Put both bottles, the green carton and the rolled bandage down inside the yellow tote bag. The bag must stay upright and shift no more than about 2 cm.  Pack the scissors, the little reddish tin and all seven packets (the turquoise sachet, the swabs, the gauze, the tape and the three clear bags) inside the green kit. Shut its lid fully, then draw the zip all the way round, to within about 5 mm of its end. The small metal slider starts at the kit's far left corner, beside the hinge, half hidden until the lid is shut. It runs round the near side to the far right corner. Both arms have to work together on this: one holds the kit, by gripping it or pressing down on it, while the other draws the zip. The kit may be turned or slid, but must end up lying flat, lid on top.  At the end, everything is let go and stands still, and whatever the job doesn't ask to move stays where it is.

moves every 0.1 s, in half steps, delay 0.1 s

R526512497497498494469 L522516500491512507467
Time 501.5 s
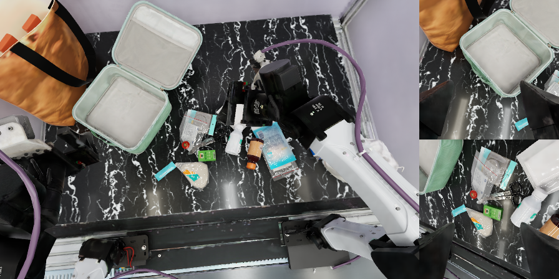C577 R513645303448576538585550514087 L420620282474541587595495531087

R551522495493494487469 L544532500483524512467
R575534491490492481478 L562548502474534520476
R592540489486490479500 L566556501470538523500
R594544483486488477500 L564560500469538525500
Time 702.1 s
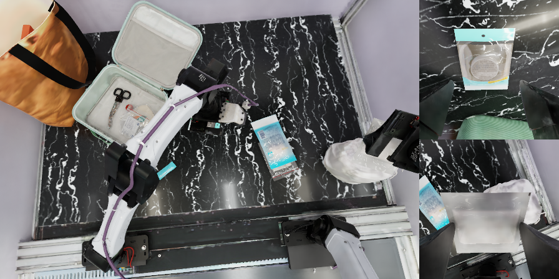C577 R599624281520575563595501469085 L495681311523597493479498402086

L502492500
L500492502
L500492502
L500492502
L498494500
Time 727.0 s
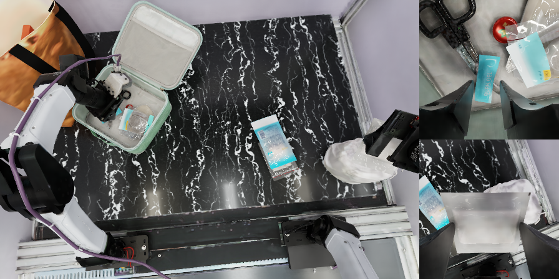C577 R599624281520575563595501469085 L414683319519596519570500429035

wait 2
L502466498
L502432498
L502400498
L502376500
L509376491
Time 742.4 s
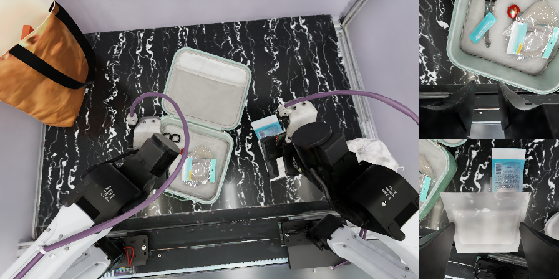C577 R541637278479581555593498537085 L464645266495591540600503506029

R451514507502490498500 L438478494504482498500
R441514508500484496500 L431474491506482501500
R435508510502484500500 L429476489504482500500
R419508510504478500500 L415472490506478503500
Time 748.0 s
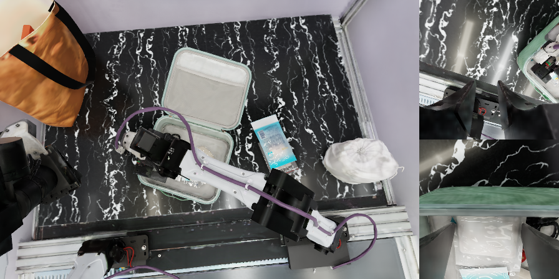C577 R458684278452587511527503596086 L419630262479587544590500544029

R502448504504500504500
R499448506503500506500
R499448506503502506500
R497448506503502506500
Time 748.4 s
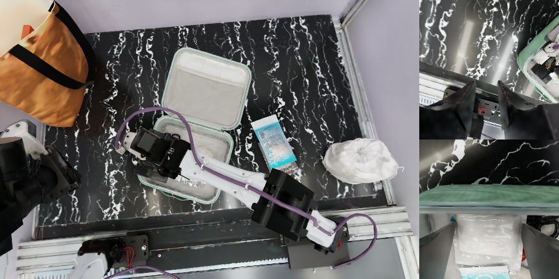C577 R458684278453587511527503596086 L419630262479587544590500544029

R497448506503502506500
R497450506503502506500
R495456508503502506500
R493470507503502506500
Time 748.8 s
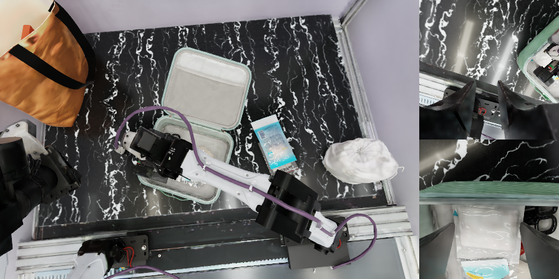C577 R459681278452587511527502596086 L419630262479587544590500544029

R493488505
R498502504
R498508502
R498506502
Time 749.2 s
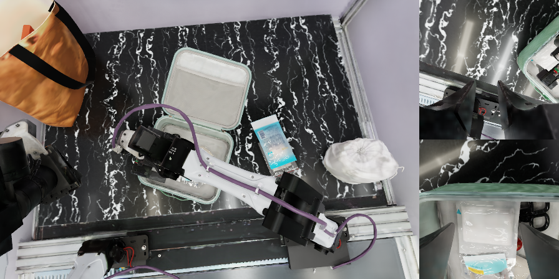C577 R458677278450586512527502596086 L419630262479587544590500544029

R498508502
R498506502
R498506502
R498506502
R498506502
R498506502
R498506502
R498506502
R498506500
R500506500
R500506500
R502508500
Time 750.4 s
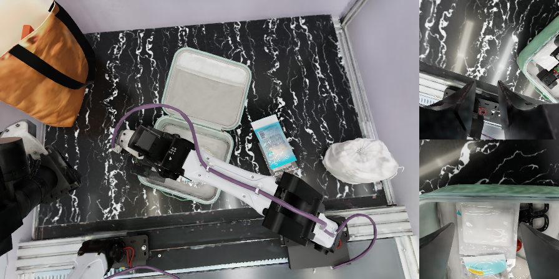C577 R458677278449585513527502596086 L419630262479587544590500544029

R502474498
R502442498
R504412498
R511398495
R535416495497504492500
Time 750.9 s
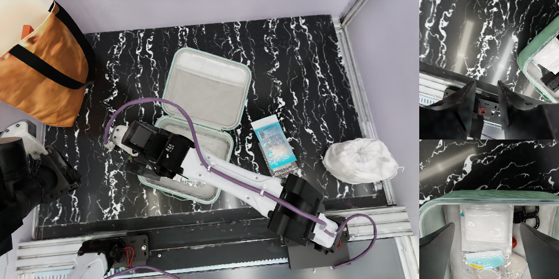C577 R455668280446583514527501596086 L419630262479587544590500544029

R555434493493506487500
R585466496491514485500
R604468506493520487500
R617466518497526494500
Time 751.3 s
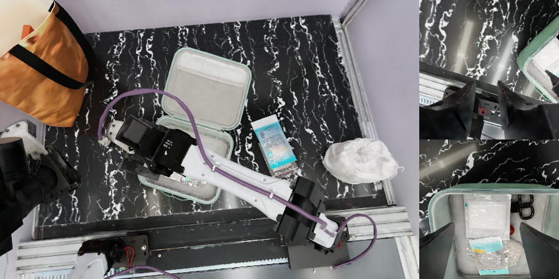C577 R458661279450585513529503596086 L419630262479587544590500544029

R622468522498528496500
R589478517500520496500
R581486518500520498500
R583494518500520498500
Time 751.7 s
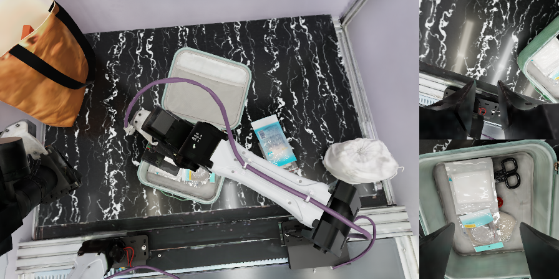C577 R472657282453586517540504592086 L419630262479587544590500544029

R579500512498518496500
R585492518500520496500
R580484520502522498500
R595492515500524496500
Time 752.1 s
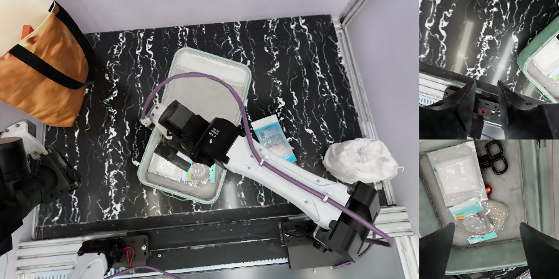C577 R482657285456587520548504588086 L419630262479587544590500544029

R603494516500526496500
R606492521500528496500
R607494519500528496500
R607496519500528496500
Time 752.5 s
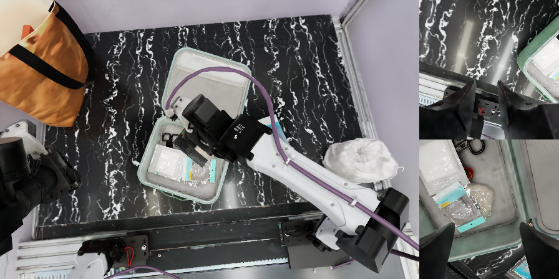C577 R495657288459588524558505581086 L419630262479587544590500544029

R609500517499526494500
R607502515499526494500
R607506513499526494500
R608514509497526492500
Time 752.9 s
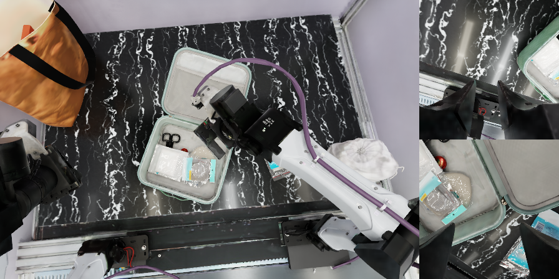C577 R508656293463588529568505573086 L419630262479587544590500544029

R604518506497526492500
R600524508497526492500
R600532506497526492500
R596538505497524494500
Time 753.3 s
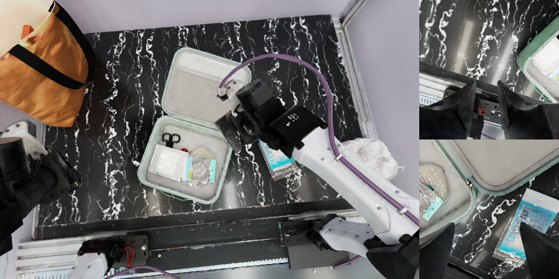C577 R522658296469589532577504563086 L419630262479587544590500544029

R594544505497524494500
R590550507499524494500
R584556506499524494500
R576556503501522494500
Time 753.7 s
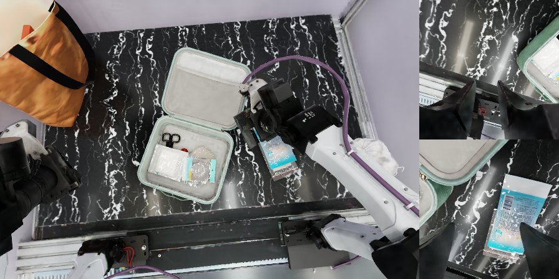C577 R534664299475591534585504552086 L419630262479587544590500544029

R568550503501520494500
R558542502500518496500
R542528500502512496500
R536526498500510496500
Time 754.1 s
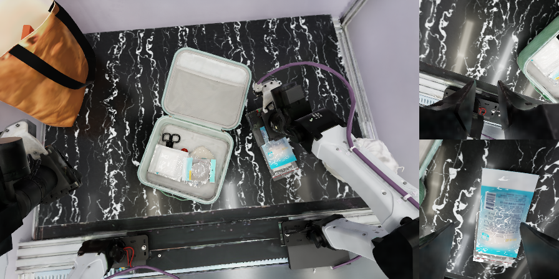C577 R542671300479591535589503545086 L419630262479587544590500544029

R533528491498508496500
R537530490496510496500
R538532486497510494500
R536532485495508493500
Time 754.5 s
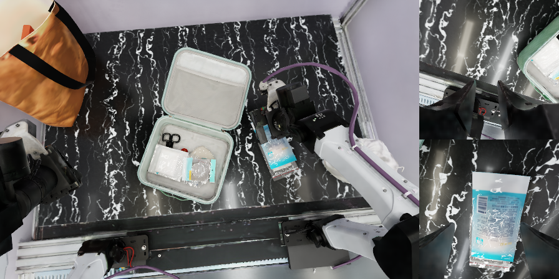C577 R545672302480590538591503541086 L419630262479587544590500544029

R532532485495508493500
R532532485495508493500
R534536483493508493500
R530534481493506493500
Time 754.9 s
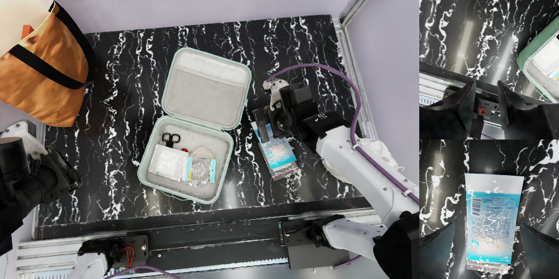C577 R547674303481590539592502538086 L419630262479587544590500544029

R526530478493506493500
R522528478492504495500
R520526476492504495500
R520526476492504495500
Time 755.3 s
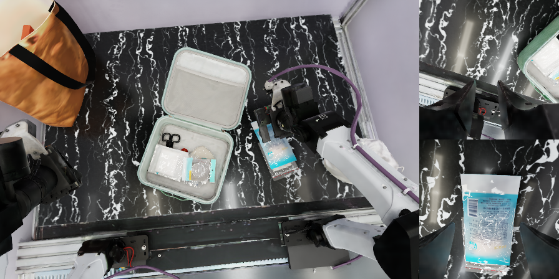C577 R548675304482590540593502537086 L419630262479587544590500544029

R520524476491502493500
R518520480492502495500
R511510489496502496500
R507506491
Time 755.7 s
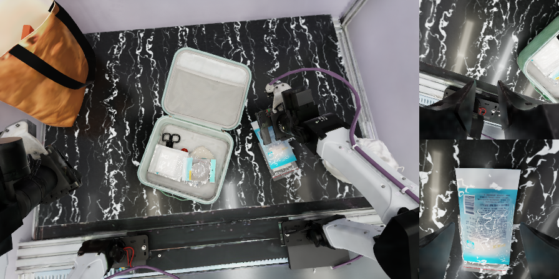C577 R550677302483591538593502536086 L419630262479587544590500544029

R503502494
hold
hold
hold
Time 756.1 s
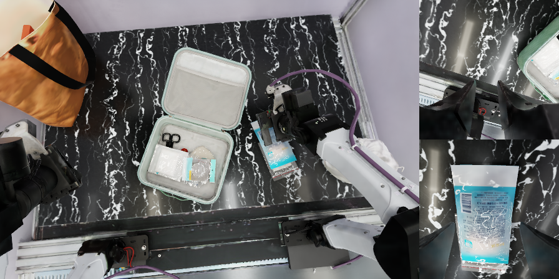C577 R551678301485592537594501535086 L419630262479587544590500544029

hold
hold
hold
hold
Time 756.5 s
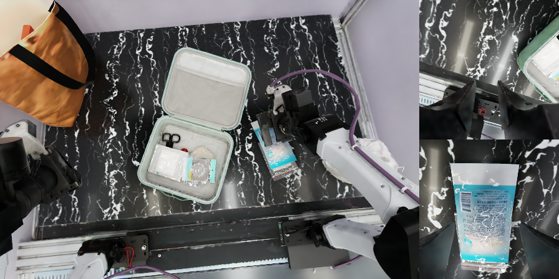C577 R551678301485592537594501535086 L419630262479587544590500544029

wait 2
R498504504
R498510504
R496514504500502502500
R495518506
R493524505502504502500
R494528503
R496530504
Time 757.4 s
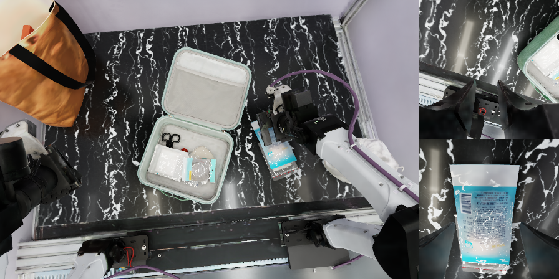C577 R551679301485592537594501534086 L419630262479587544590500544029

R493528505
R493526505
R495526506
R495526506
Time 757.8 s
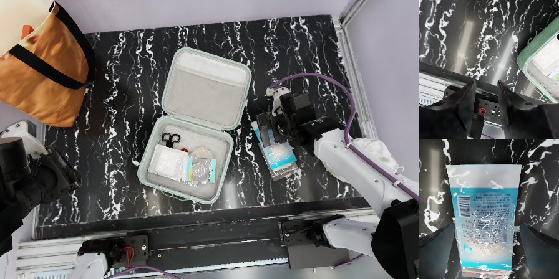C577 R551682301486592537594502533086 L419630262479587544590500544029

R495526506
R496526504
R496528504
R496526504
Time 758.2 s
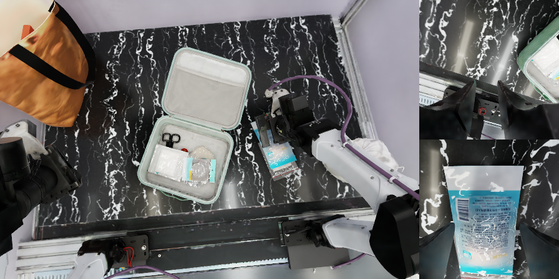C577 R551684301485592537594502533086 L419630262479587544590500544029

R496528504
R496526504
R495526506
R495526506
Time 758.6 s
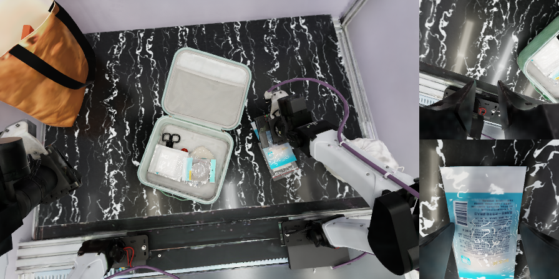C577 R551687301486592537594502533086 L419630262479587544590500544029

R495526506
R496526504
R496530500
R500500500
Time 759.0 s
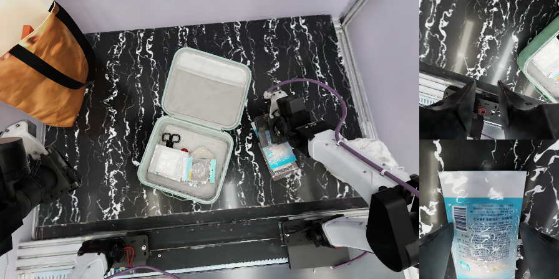C577 R551688302485591539594501533086 L419630262479587544590500544029

R500500500500500500500
hold
hold
R500502498498500500460
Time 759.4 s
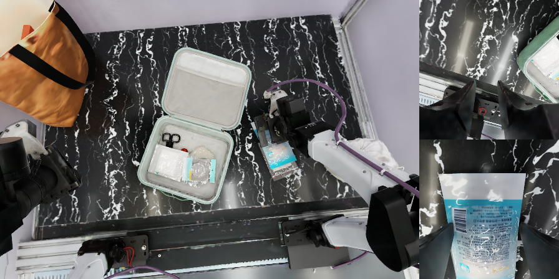C577 R551688302486591539594501533086 L419630262479587544590500544029

R500502498498500500460
R498502498500500500460
R498500498500500500460
R498500498500500500460
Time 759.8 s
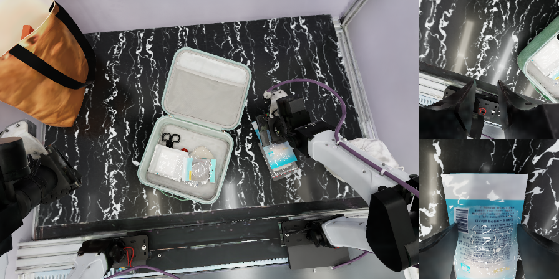C577 R551688302486591539594501533074 L419630262479587544590500544029

R500500498500500500460
R500484498
R500468500
R500444500
R498418504
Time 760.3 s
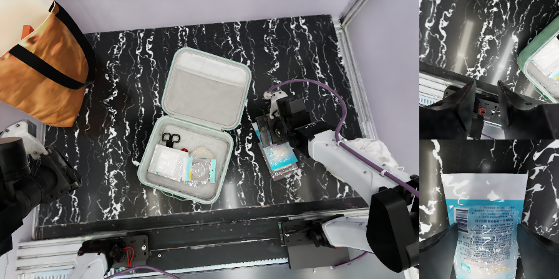C577 R551688301487592537595501533074 L419630262479587544590500544029

R492420515506500503490
R492440517508500505490
R495468512
R497484506
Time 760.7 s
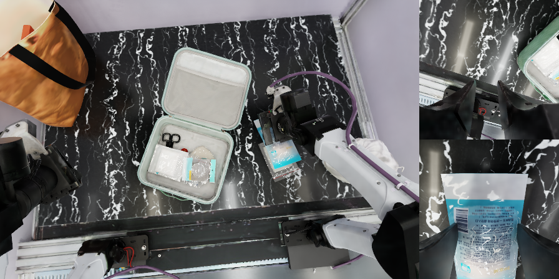C577 R551680301487592537595501532074 L419630262479587544590500544029

R495484510
R493482513506498503490
R492482515508498503490
R492482515508498503490
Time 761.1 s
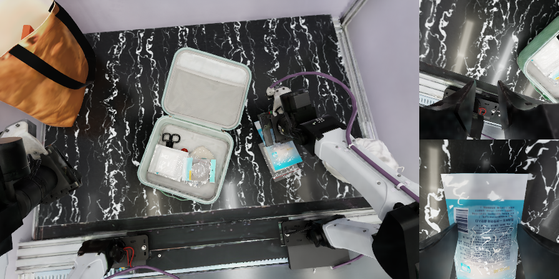C577 R551680300487592536595501532074 L419630262479587544590500544029

R495486512506500503490
R495490510
R497494506
R500498504
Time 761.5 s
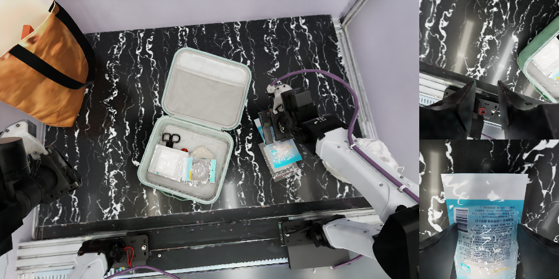C577 R551678302486591538595501532074 L419630262479587544590500544029

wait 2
R481460486502508502490
R463422470502516504490
R448388455501524506490
R447376447499530506490
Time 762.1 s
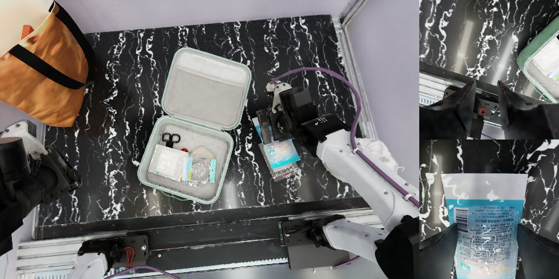C577 R547671301484590541595503531074 L419630262479587544590500544029

R456394437492536503490
R463414432484540498490
R462440436482542496490
R459456444484542496490
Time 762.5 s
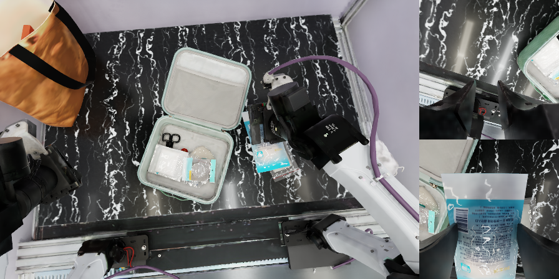C577 R534650295481587546597510521074 L419630262479587544590500544029

R458480456484542494490
R457498468485544492490
R452514477487544493490
R449520485489544493490
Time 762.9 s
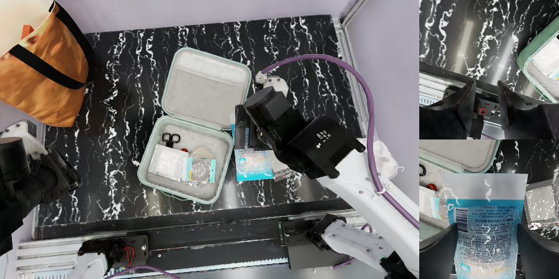C577 R523641289484588545599515506074 L419630262479587544590500544029

R445524489493542493490
R440524496495542493490
R438532498495542493490
R438536502497542494490
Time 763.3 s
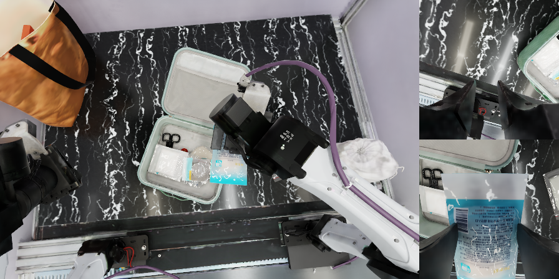C577 R510641286488589544598518491074 L419630262479587544590500544029

R439540504497536492490
R441542504499528490490
R441546506499520488490
R443550508499514486490
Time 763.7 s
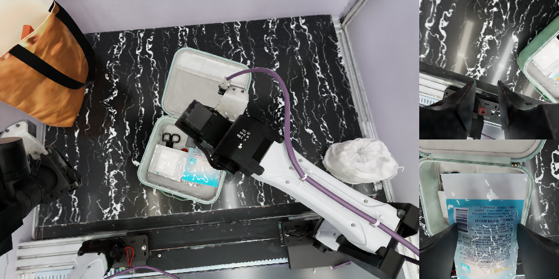C577 R497643286490589544595521478074 L419630262479587544590500544029

R443556510499510486490
R443560510500508484490
R445564511500508484490
R443564510502508484490
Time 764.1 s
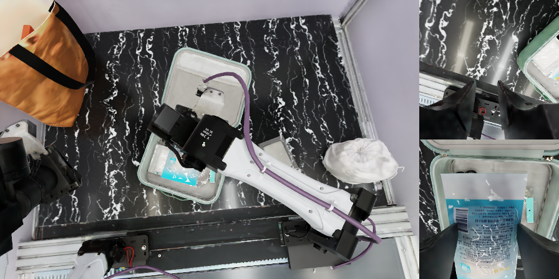C577 R484647287491590543594522476074 L419630262479587544590500544029

R451570509502506482490
R459574508502506482490
R477582508502506482490
R493590507502506482490
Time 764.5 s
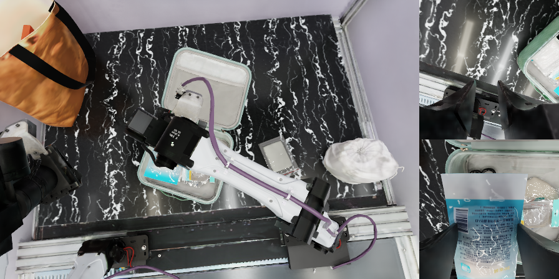C577 R472654288491590543594522475074 L419630262479587544590500544029

R505596507502504484490
R509600509504504484490
R516596506502504484490
R514586505503504486490
